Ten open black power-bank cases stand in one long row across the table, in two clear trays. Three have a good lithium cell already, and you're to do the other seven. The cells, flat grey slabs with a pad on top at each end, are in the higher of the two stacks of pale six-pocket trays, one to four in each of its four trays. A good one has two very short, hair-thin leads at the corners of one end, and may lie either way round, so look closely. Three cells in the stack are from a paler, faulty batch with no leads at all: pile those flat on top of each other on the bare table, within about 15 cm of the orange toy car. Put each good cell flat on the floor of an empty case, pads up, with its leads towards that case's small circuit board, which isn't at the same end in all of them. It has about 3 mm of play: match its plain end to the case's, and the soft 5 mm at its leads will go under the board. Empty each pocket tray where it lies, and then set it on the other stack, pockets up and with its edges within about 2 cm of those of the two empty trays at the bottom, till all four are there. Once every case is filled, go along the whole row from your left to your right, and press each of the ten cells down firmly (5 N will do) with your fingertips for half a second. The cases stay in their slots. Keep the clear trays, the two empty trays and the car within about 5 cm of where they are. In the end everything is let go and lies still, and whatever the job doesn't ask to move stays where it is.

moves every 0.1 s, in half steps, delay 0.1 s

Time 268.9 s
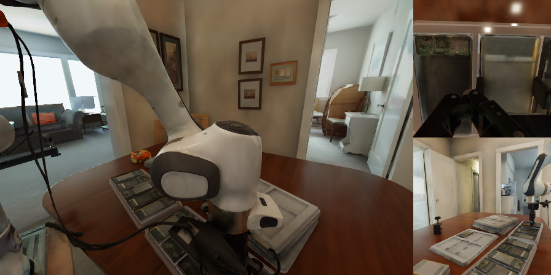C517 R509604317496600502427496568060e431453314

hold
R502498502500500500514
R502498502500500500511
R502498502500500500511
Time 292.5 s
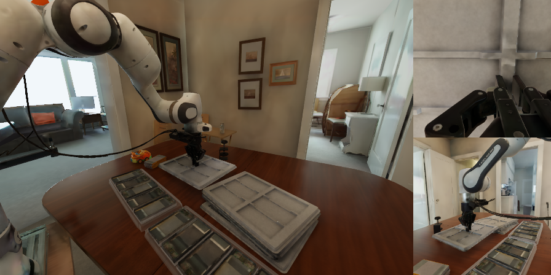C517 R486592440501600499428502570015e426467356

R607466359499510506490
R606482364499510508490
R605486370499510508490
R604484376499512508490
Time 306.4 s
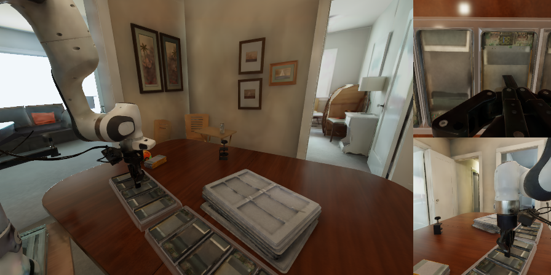C517 R424602406499600497432501574000e402446339

R506520515
R507524517
R507526517
R507528519
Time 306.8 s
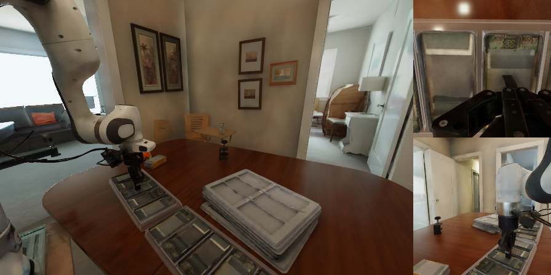C517 R424604405499600497432501573000e402447340

R505526519
R503526522
R503526522
R503526522
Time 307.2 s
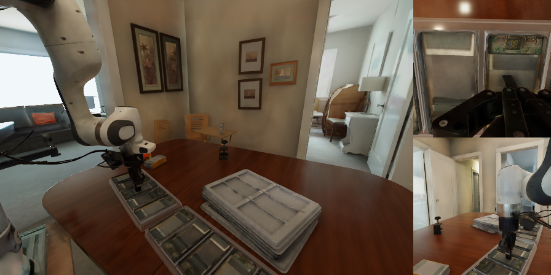C517 R424605404499600497431501573000e403447341

R503526522
R503526522
R503526522
R503526522
R503526522
R503526522
R503526522
R503526522
R503514522
R503502522
R510480515
R517456507
R540456482
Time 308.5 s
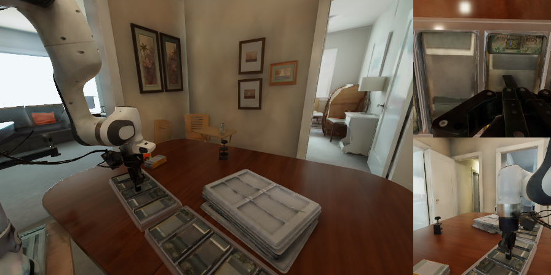C517 R425604405499600498432501573000e403447340

R560460454
R569476438
R566490433
R549506452
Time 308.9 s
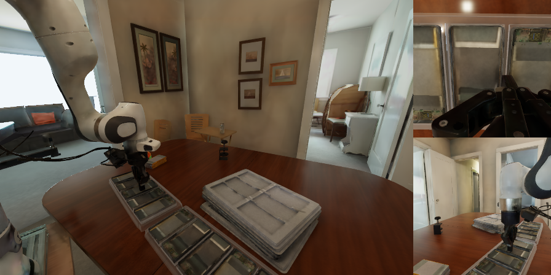C517 R432601398499600498432500573000e402445335

R534516472
R519518495
R513520506
R512522512
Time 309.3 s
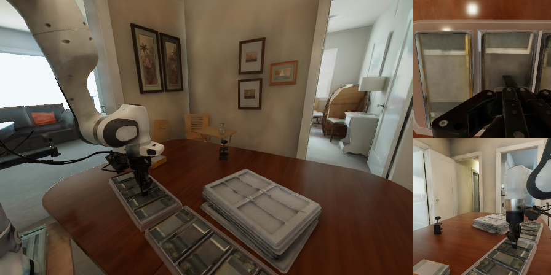C517 R436602392498600497433501574000e403444333

R512524514
R513526516
R511528517
R509526519
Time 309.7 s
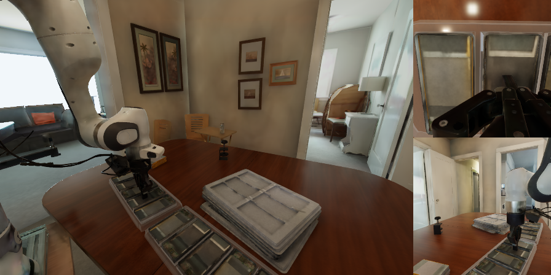C517 R437604391498600498432501573000e404445335

R509524521
R509524521
R509524521
R509524521
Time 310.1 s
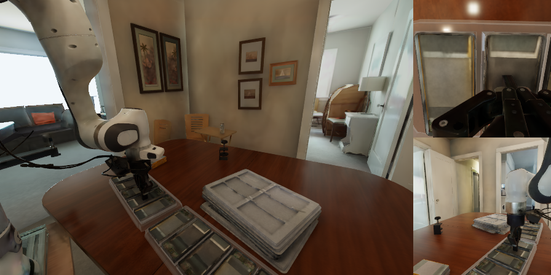C517 R437605391499600497431501572000e405445335

R509524521
R509524521
R509524521
R509524521
R509524521
R509524521
R509524521
R509512521
R509500521
R516478512
R525456504
R547456478
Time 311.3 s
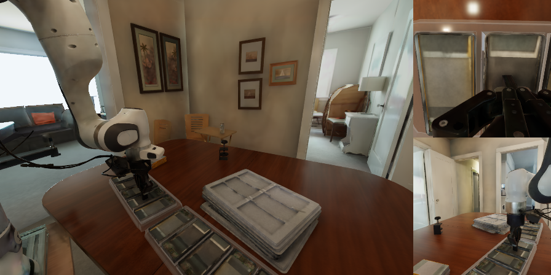C517 R437604391499600498432501573000e405445334

R567460451
R573478438
R569494434
R551508453
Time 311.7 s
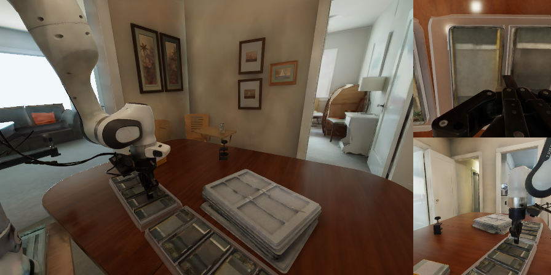C517 R445600384499600498432500573000e403443330

R534518474
R522520497
R515524508
R514526512
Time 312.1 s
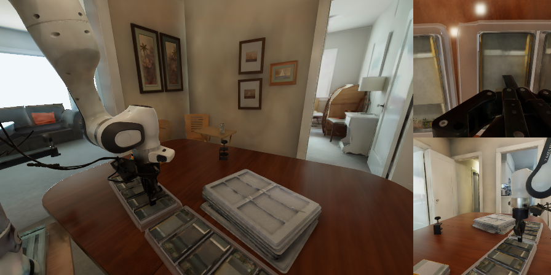C517 R449602378498600498433500574000e405444329

R514528512
R516528512
R516528514
R517526516
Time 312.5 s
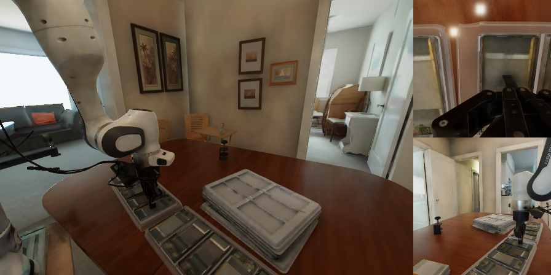C517 R449605377498600498432500573000e407445330

R515526518
R515526518
R515526518
R515526518
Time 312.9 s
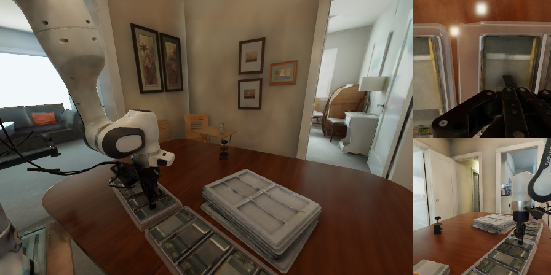C517 R449605377498600498431501572000e407445330

R515526518
R515526518
R515526518
R515526518
R515526518
R515526518
R515526518
R515514518
R515502518
R524480508504500497500
R532460499
R560460470502496498500
R580464445502494500500
R596476426502494500500
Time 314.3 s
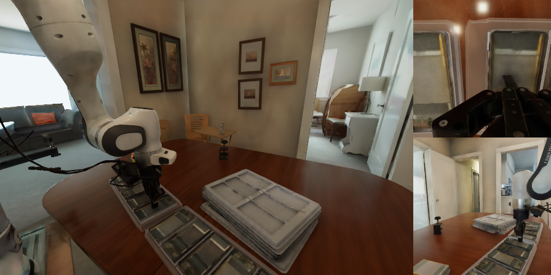C517 R453602375499600498431501572000e406444328

R601486419502494500500
R590498429500494500500
R578506445
R556516473
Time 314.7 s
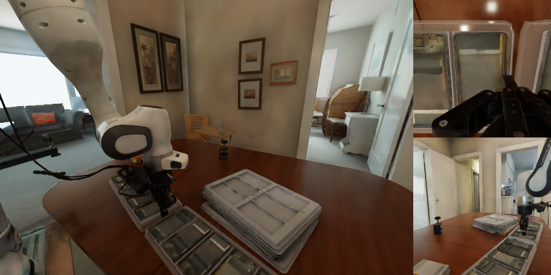C517 R466600361500600498429501571000e408443324

R541526491
R529530504
R526532508
R528530510
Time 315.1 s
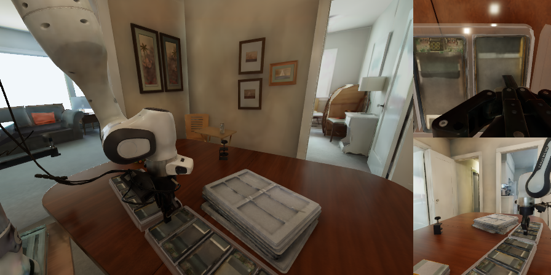C517 R467602358499600498429501571000e410444324

R530528509
R530528509
R530528511
R528528512
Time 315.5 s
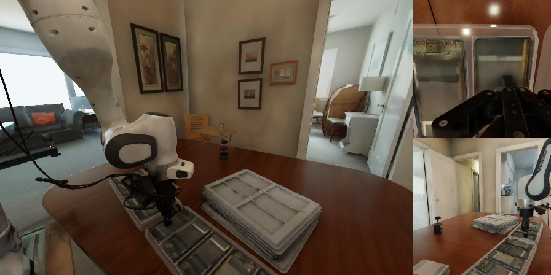C517 R467605358498600498429500570000e413445325

R528532512
R528532512
R528532512
R528532512
